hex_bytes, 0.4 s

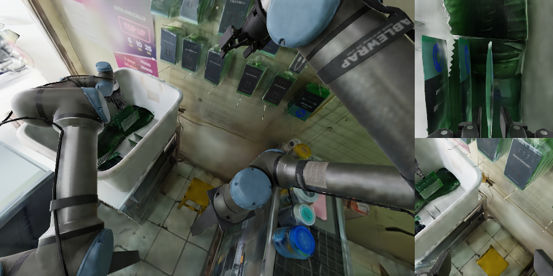R 129 227 515, -20 88 43, 92 2 40, 88. L -464 841 795, 0 100 -1, -91 0 41, 24. Camera 663, 15 80 59, 98 -19 0

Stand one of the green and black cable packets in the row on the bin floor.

8008008008008008000037FE7FF8A1800800800BB3
